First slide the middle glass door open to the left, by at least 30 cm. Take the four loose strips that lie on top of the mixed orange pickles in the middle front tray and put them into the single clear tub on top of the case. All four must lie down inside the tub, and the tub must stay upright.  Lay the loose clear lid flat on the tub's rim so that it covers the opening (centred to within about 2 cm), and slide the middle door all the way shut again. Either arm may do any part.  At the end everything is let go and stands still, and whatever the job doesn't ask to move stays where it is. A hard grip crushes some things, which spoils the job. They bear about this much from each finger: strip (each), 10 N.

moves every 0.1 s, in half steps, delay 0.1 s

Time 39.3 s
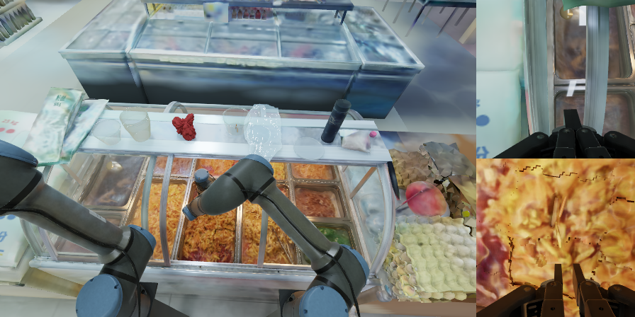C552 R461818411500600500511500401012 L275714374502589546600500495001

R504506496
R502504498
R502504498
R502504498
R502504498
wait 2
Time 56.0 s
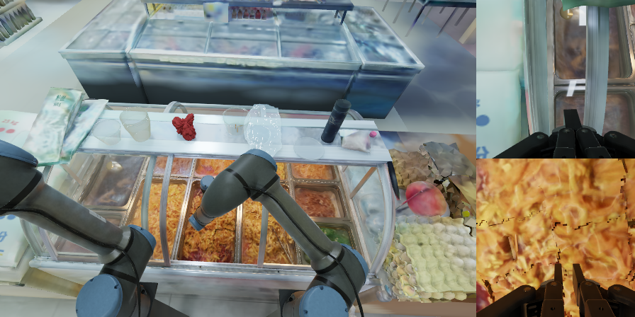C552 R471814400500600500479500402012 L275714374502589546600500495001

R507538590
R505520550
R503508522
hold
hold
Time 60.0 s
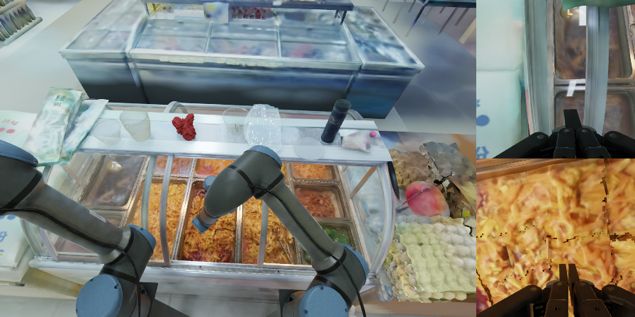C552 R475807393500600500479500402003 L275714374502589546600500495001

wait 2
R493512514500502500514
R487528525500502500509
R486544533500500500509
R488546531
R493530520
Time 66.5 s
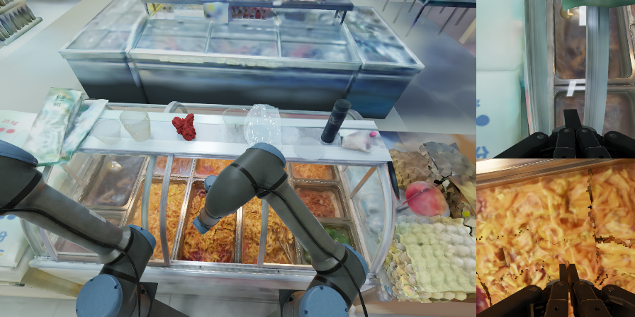C552 R477799388500600499479500402003 L275714374502589546600500495001

R508362494
R510340503
R512342507
R512340509
R514340509
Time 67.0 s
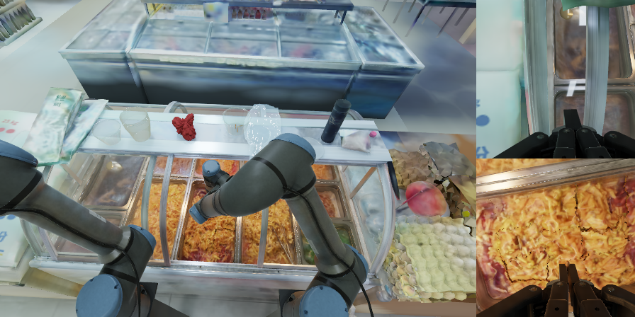C552 R479766387500600499479500402003 L275714374502589546600500495001

R514340509
R513340511
R513340511
R513340511
R513340511
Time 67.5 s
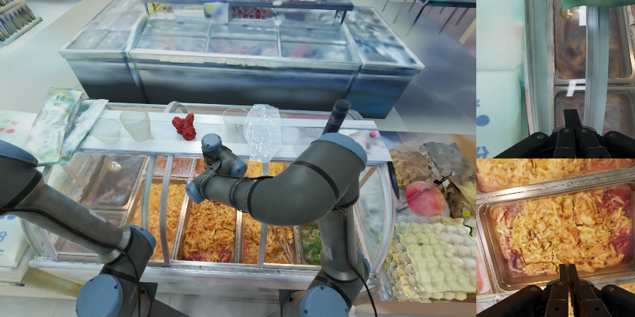C552 R482730389501600499479499402003 L275714374502589546600500495001

R513340511
R515340519
R517342527
R525354555
R530364575
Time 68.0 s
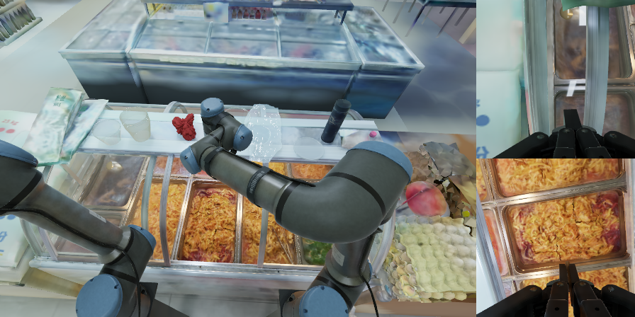C552 R484697393500600499479500402003 L275714374502589546600500495001

R538398608
R541426626
R546470646
R546492652
R546518654
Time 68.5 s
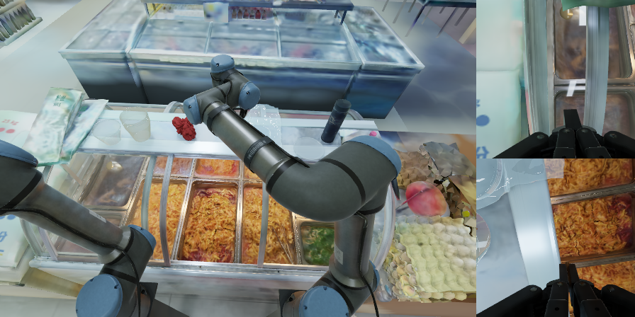C552 R494674420500600500479500402003 L275714374502589546600500495001

R546522654
R544526650
R544528646
R534526614
R526522587
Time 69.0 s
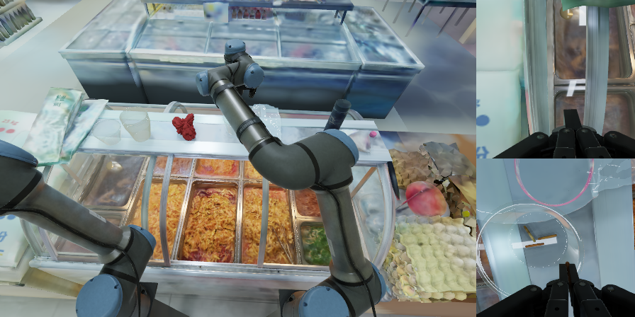C552 R503678454500600500479500402003 L275714374502589546600500495001

R514512543
R507508520
R502506500
R502504500
hold
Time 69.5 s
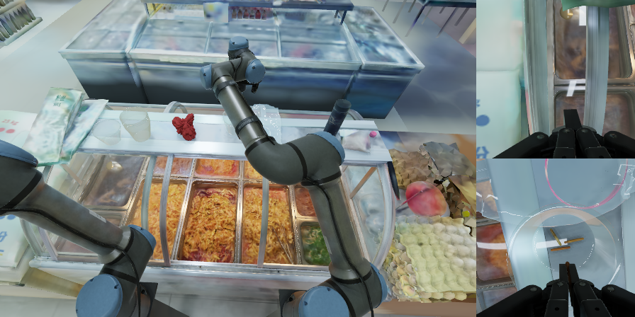C552 R506680463500600500479500402003 L275714374502589546600500495001

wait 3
R510528495
R518552491
R523576489
R520578493
R512576495
R504566498
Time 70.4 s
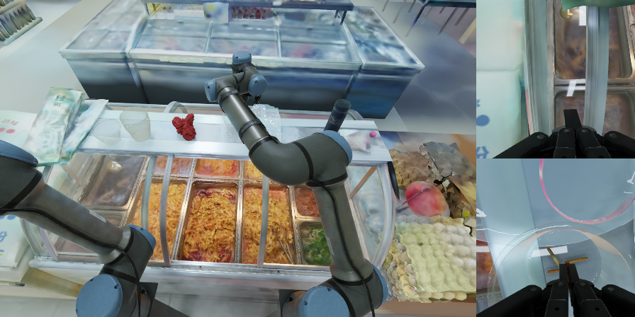C552 R509692461500600499479499402003 L275714374502589546600500495001

R500534500
R500514500
R500500500500500500514
R500500500500500500509
R500500500500500500509
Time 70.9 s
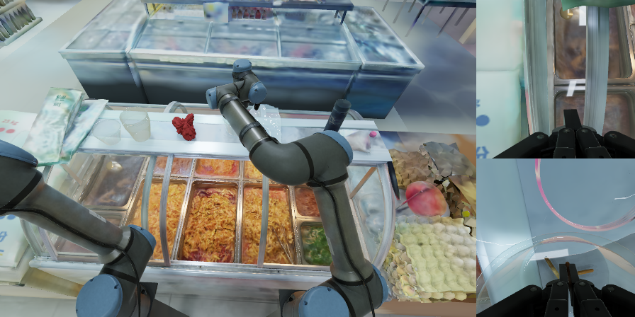C552 R510700461500600499479500402009 L275714374502589546600500495001

hold
hold
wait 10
R500474500 L501520510
R500446500 L501538520
R502398500 L503556528
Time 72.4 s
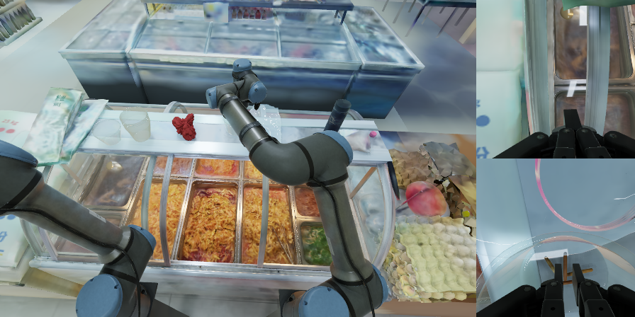C552 R510698461500600499479499402012 L274716375502589546600500495001

R502370500 L503558528
R540368494508496494515 L505558528
R575390488513494487515 L505556528
R623438480519490479515 L519538519
R637466479523488477500 L530524508
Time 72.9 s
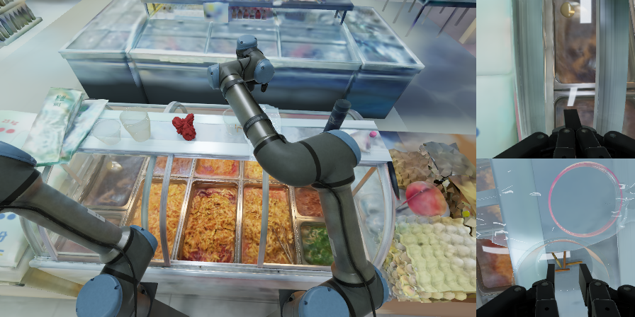C552 R519674459506600504482505402026 L275728381502589546600500495001

R651494476525484475500 L548508500
R649492476525484475500 L554500499
R651494476525486475500 L578498498
R651494476525486473500 L594500497
R649496476525486475500 L608500494
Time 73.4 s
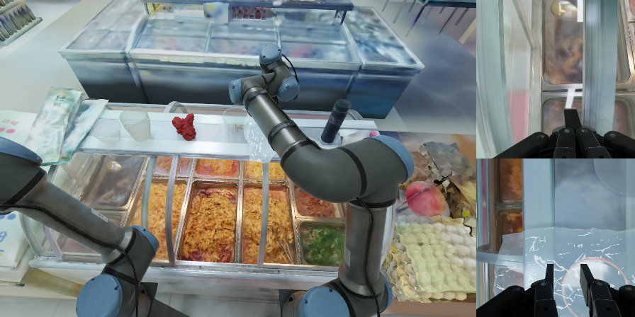C552 R549672455522595522495524403027 L285730381502589546600500495000

R645498477523486475500 L606500495
R633514479521488479500 L606500495
R623530482517490481500 L606500497
R598554489511494489500 L608498496
R578568492506498494500 L608498496
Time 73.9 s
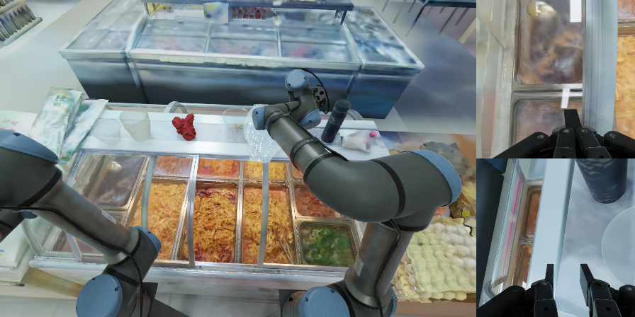C552 R581675450535584541511540409027 L309730380502589546600500495000

R552572497 L606498495
R542572496 L606500495
R522542499 L606500495
R510520499 L606500495
L606500495
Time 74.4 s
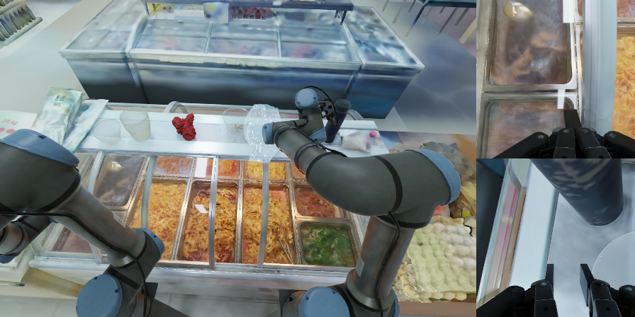C552 R594690449537582543512542410027 L333730379502589546600500495001

L606500495
L606500495
L606500495
L606500495
L606500495
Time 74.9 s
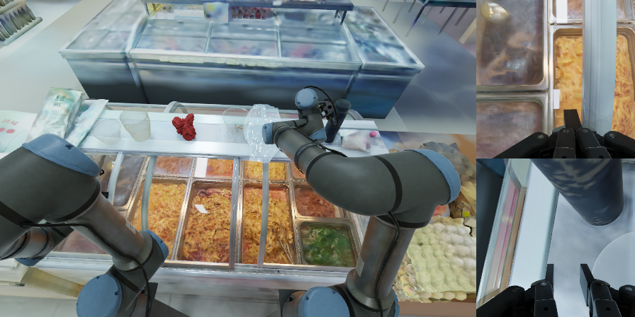C552 R594690449537582543512542410027 L360730377502589546600500495001

L606500495
L604500495
L588500495
L572500496
L558500497
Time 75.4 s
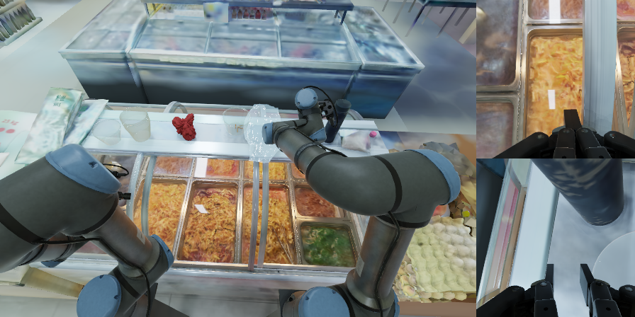C552 R594690449537582543512542410027 L382730376502589546600500495001

L556500497
L536500498
L516500499
hold
hold
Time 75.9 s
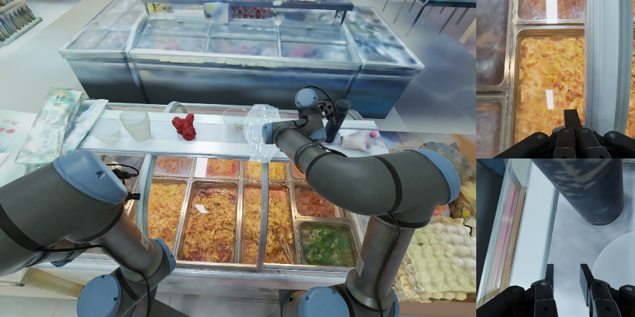C552 R594690449537582543512542410027 L390730376502589546600500495001

hold
L502500500
L504500500
L506500500
L506500500
L506500500
L506500500
L506500500
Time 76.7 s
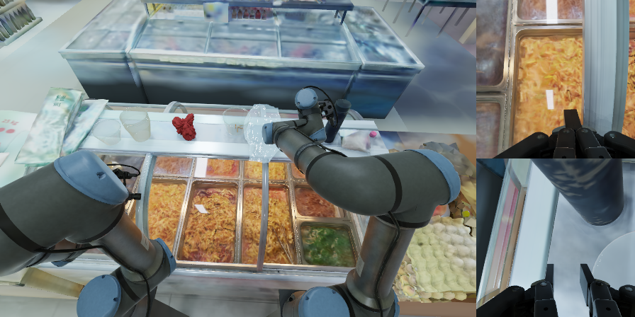C552 R594690449537582543512542410027 L391730376502589546600500495001

L506500500
L506500500
L506500500
L506500500
L506500500
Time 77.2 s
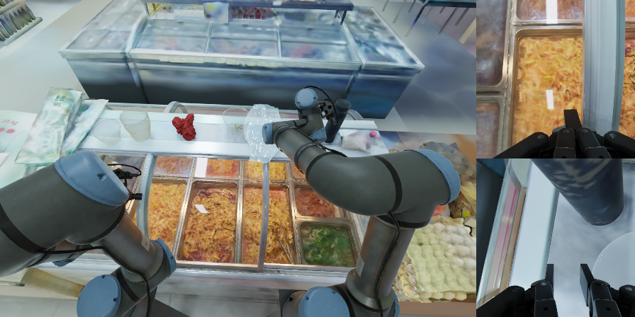C552 R594690449537582543512542410027 L392730376502589546600501495000

L500500500
hold
hold
hold
hold
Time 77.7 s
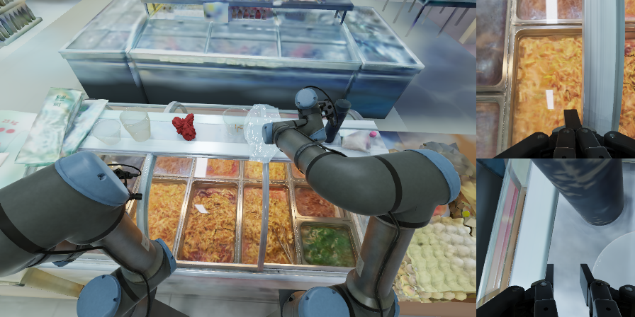C552 R594690449537582543512542410027 L392730376502589546600500495000

R501518510 L493476488
R501536522 L485454479
R502552530 L468416462500500502540
R504552530 L459398452500500502540
R501546522 L451378442502500502540
R501538516 L449376441502500500540
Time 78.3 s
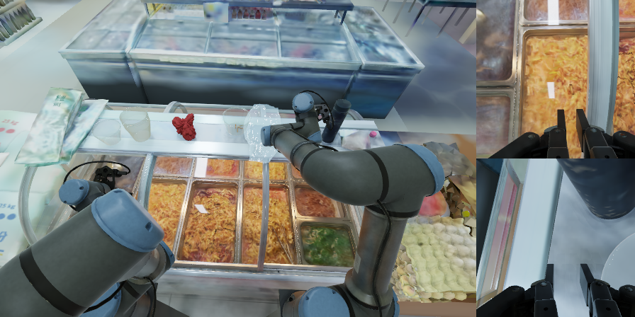C552 R594697453537582543513542410027 L388717369502589545600501495013

R500528496 L457396450500500500540
R501522482 L466420464500500500540
R500510462 L483462483500500500539
R498500458 L492482494502500500527
R498494470 L500500500500500500515
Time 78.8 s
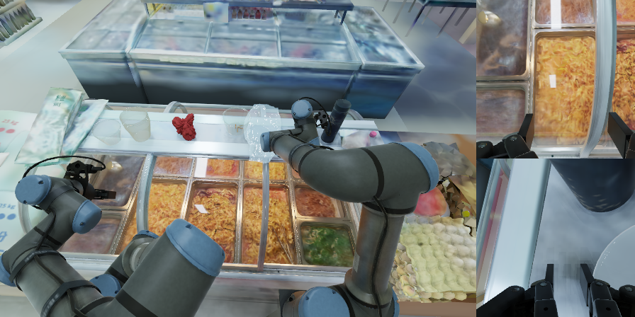C552 R594704451537582543513541410027 L379696359502589546600501495079

R499496488
R500468502
R500440502
R496430460521496513500
R494442416539492526500
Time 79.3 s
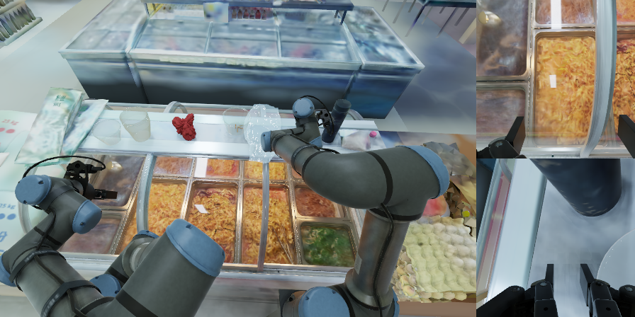C552 R594700448537582543513541410027 L379696359501589546600501495088

R491462370554490539500
R491470364556490541500
R492488354562490537500
R493494356566490531500
R493512372561492517500
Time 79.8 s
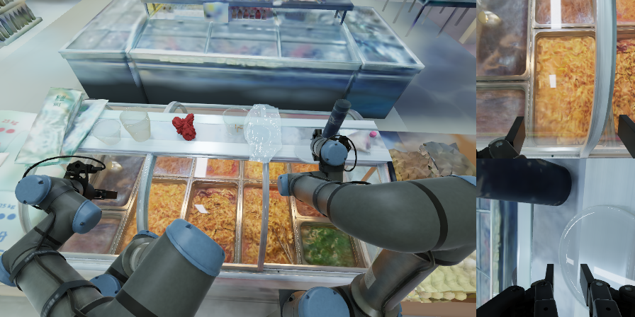C552 R591691420511562578502578438027 L379696359502589545600501495088

R497514410542496508500
R498524426540498502500
R499516440532500500500
R497540448532500500500
R500552468528500499500
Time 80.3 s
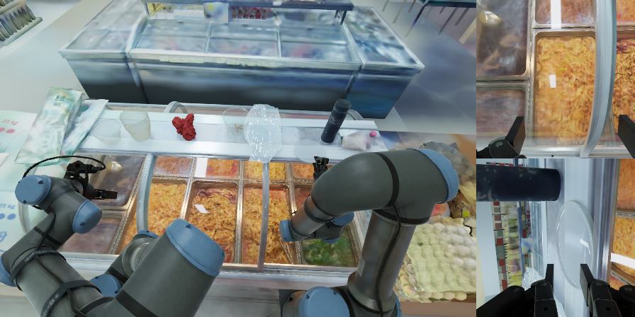C552 R590695400505531595498595469027 L379696359502589545600501495088

R502562496520500499500
R501552518508500500500
R501526522
R502512508
hold
